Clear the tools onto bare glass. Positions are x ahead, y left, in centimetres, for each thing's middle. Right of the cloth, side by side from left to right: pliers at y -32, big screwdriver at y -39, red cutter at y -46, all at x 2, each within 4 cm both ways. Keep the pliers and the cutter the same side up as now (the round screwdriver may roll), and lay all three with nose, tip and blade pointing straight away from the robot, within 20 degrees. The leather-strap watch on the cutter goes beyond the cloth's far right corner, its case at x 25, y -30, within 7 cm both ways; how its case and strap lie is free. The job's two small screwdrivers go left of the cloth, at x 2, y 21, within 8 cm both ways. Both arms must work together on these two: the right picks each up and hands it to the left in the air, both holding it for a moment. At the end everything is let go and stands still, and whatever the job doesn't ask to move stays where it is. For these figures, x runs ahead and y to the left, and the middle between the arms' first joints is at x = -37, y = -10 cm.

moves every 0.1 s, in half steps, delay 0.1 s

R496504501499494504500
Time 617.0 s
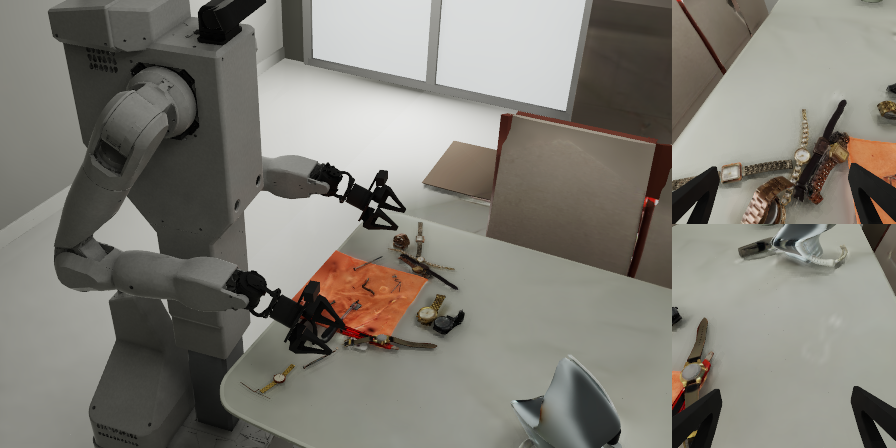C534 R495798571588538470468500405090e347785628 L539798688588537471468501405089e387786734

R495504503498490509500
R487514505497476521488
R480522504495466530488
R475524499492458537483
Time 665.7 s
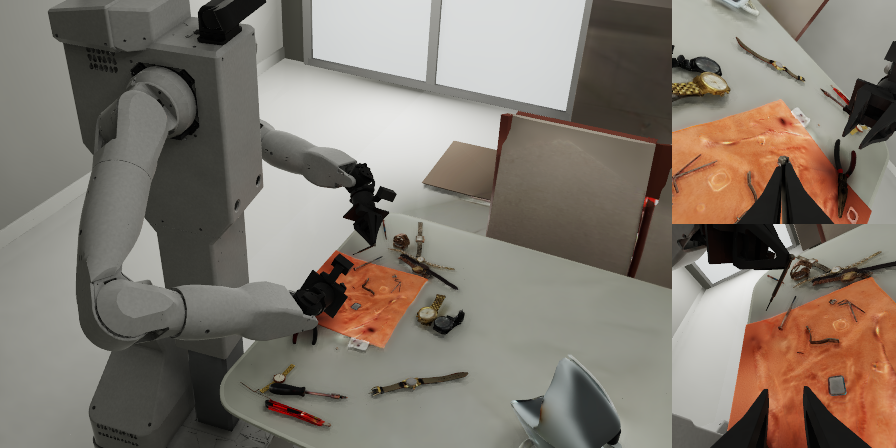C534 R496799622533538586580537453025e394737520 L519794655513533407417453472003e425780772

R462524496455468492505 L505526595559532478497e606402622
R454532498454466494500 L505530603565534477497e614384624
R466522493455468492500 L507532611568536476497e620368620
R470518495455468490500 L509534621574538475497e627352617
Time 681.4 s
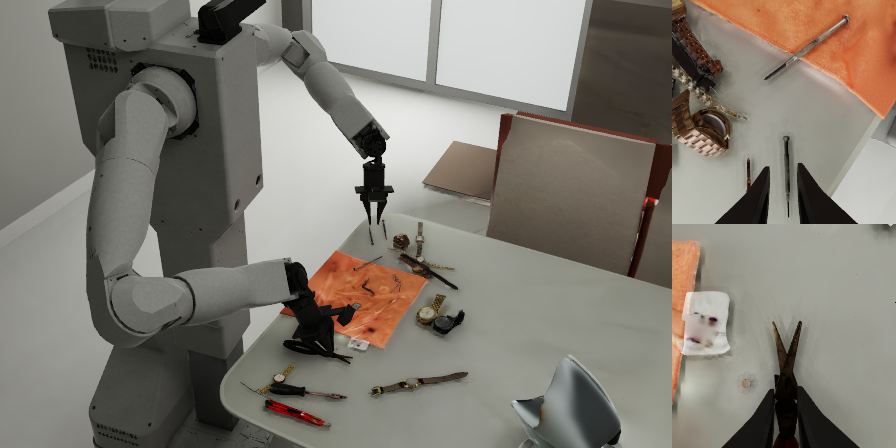C534 R491822586542590487468501405016e399734520 L522808697501594467400500497019e467733806

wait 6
R502500500
R502498498
R505494493
R507492486
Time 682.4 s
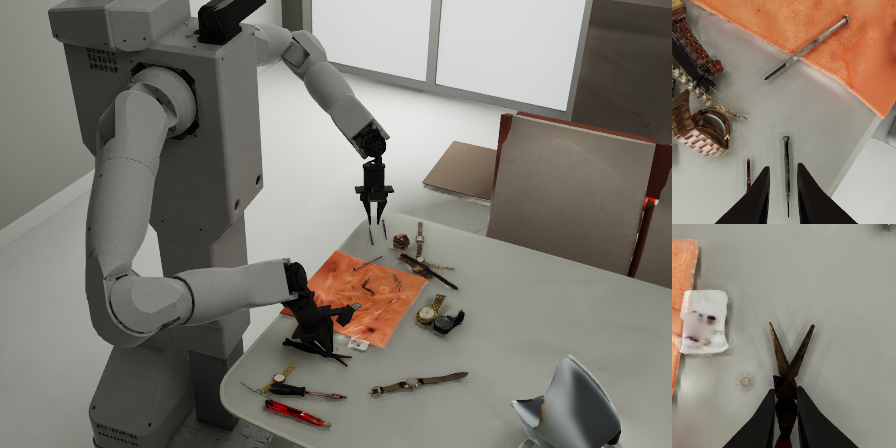C534 R491822585542590487468501405015e399734520 L522808697501594467400500497019e467733806

R510494479498500502500
R512496479e492504502
R514500478e492506502
R508504482
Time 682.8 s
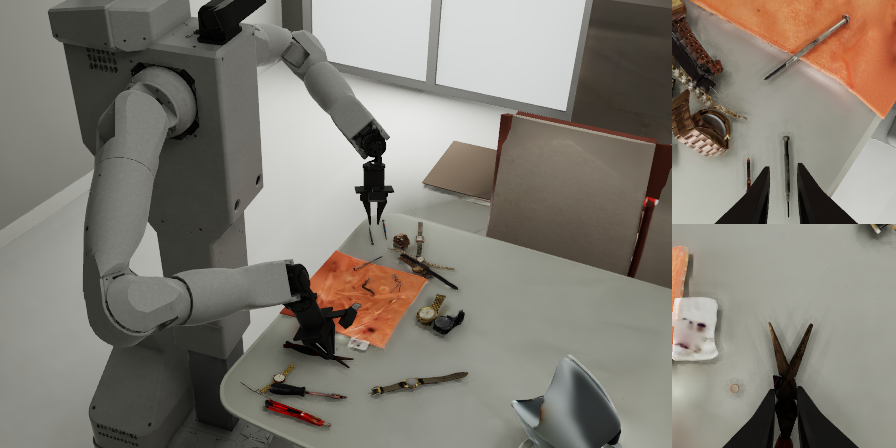C534 R493821582541590487469500405015e398734519 L522808697501594467400500497019e467733806

R496510493
R503504495
R506500499498500500531
R504500499498500500531
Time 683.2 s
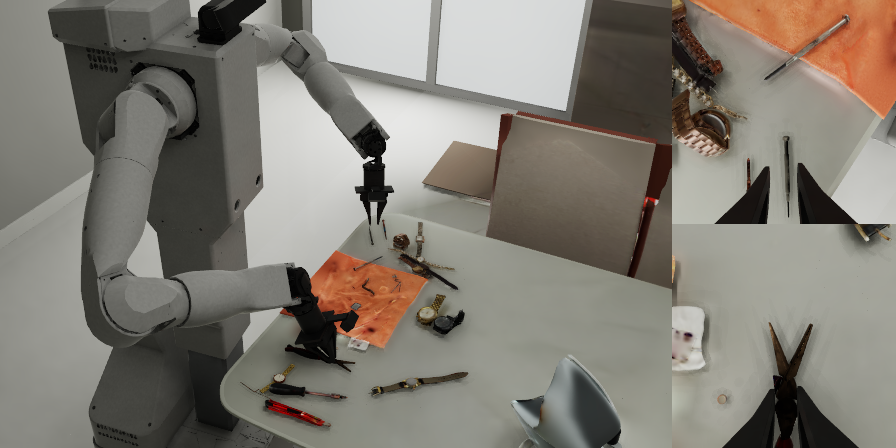C534 R493822580540590486468500405021e397734519 L522808697501594467400500497019e467733806

R504498499500500500519
R504498501
R504496501
R504498501
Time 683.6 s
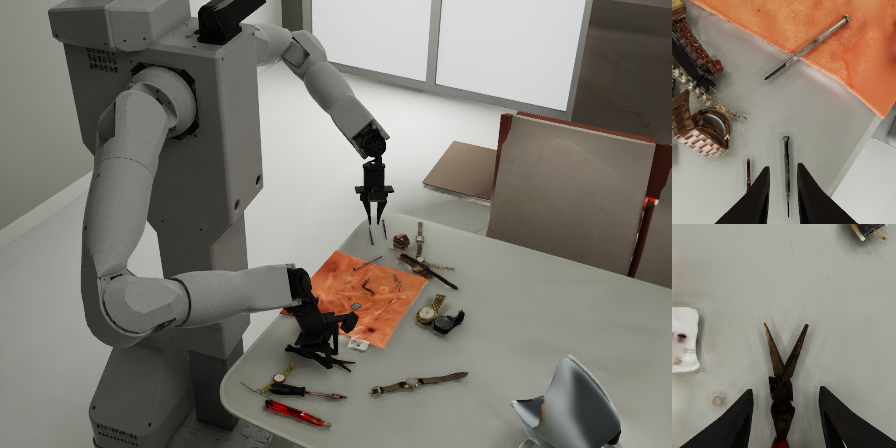C534 R493823580540591486468499405045e397734519 L522808697501594467400500497019e467733806

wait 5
R508496500
R516494496
R535494490
R550492485
R552492484
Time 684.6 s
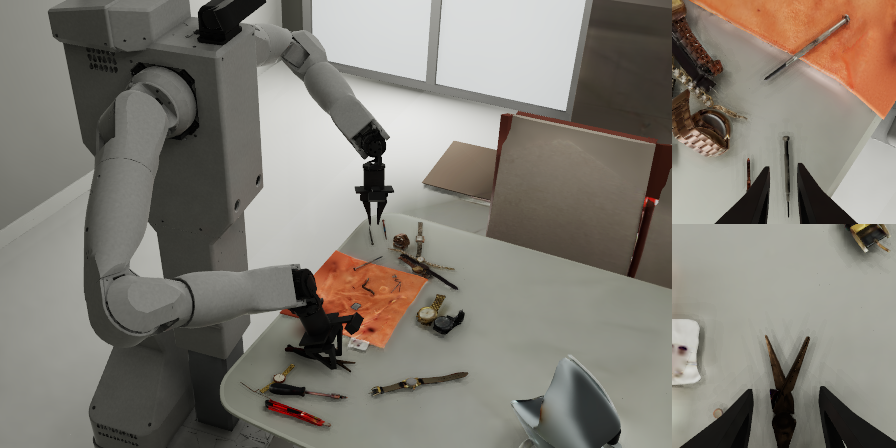C534 R496823579539591486468499405045e399734520 L522808697501594467400500497019e467733806

R546494487
R529498491
R519500494
R509500496
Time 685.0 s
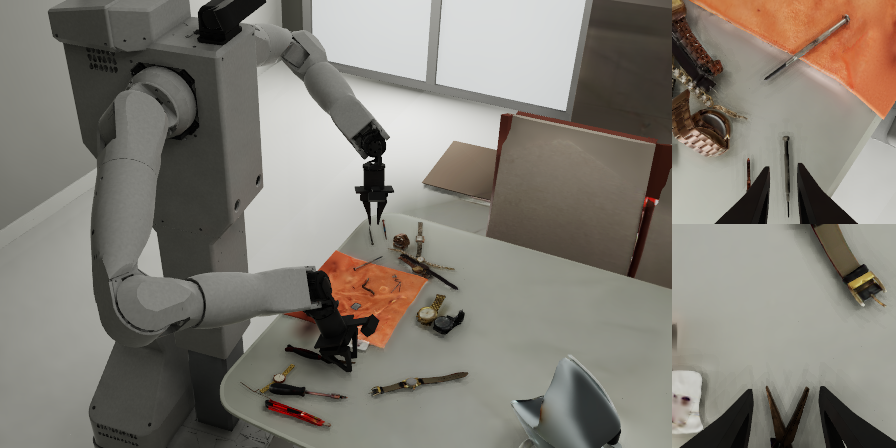C534 R504822577539591486468499405045e403735520 L522808697501594467400500497019e467733806

R504498499
hold
hold
R502498498
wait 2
R500502498
R498506498
R498508498
R498510498
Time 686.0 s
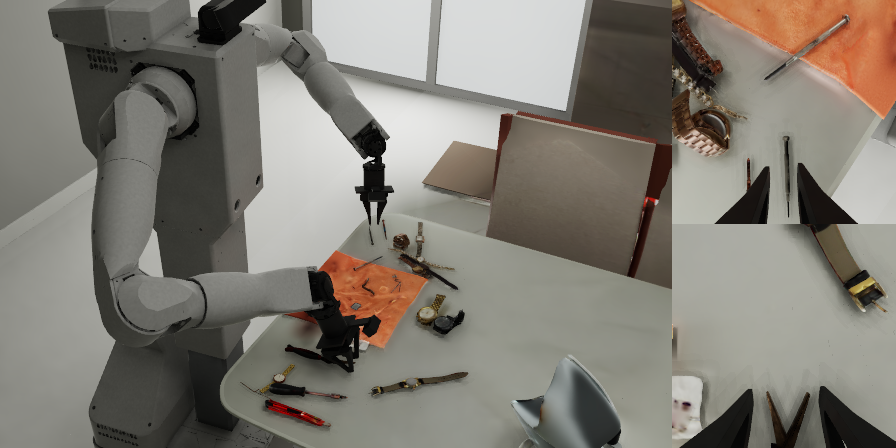C534 R504822576540591486468499405045e403735520 L522808697501594467400500497019e467733806

R500508498
R500508500
R500510502
R500510502
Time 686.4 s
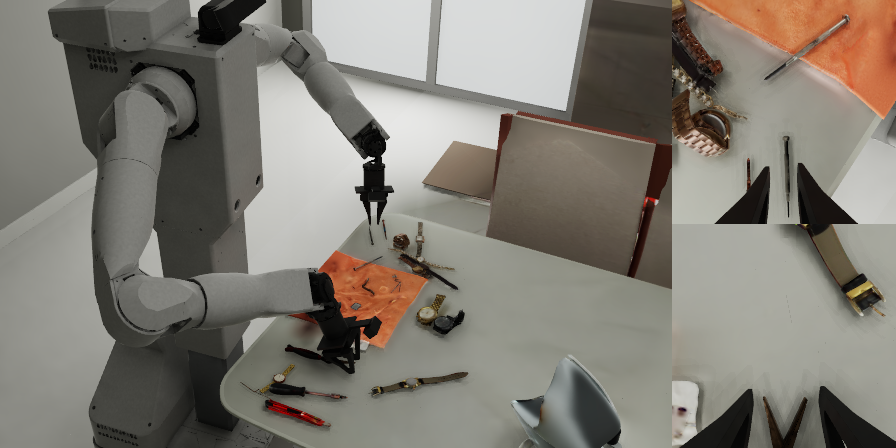C534 R505822576540591486468499405045e404735520 L522808697501594467400500497019e467733806

R497512503
R497512503
R495510503
R497506503
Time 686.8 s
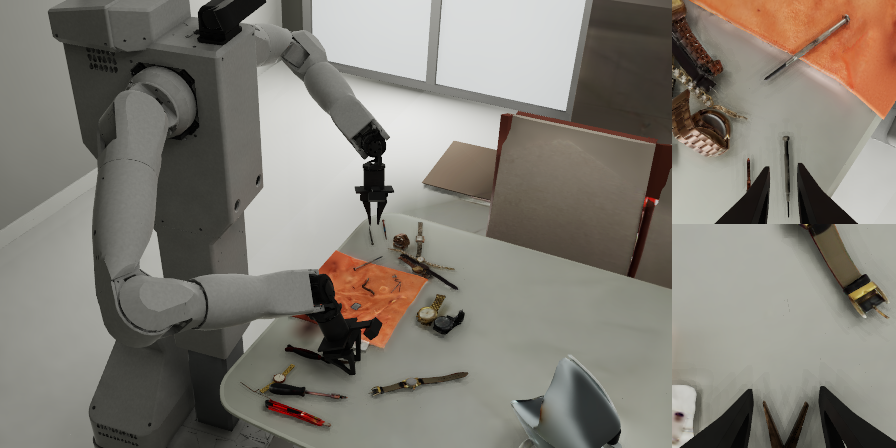C534 R505823576540590486468499405045e404735521 L522808697501594467400500497019e467733806

R500500500
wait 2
R498504500
R496502501500500500489
R496500501500500500489
R498500500500500500467
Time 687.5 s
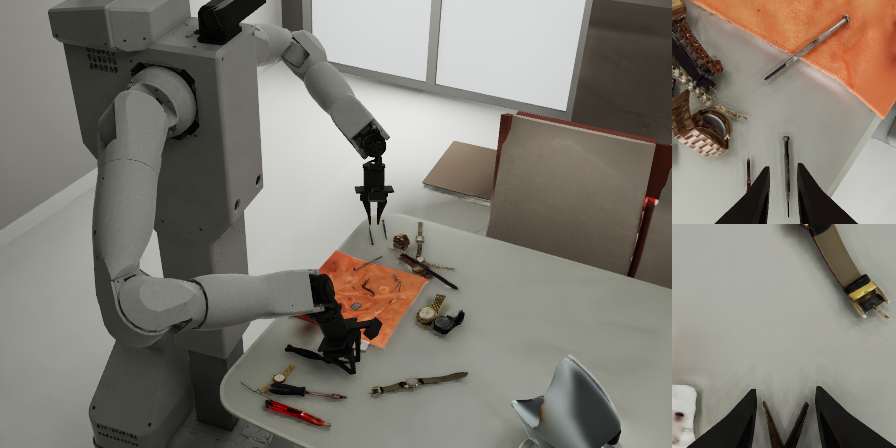C534 R505823576540590486468499405037e404735521 L522808697501594467400500497019e467733806

R498500498500500500474
R498500500500500500487
R498500500
R500502500
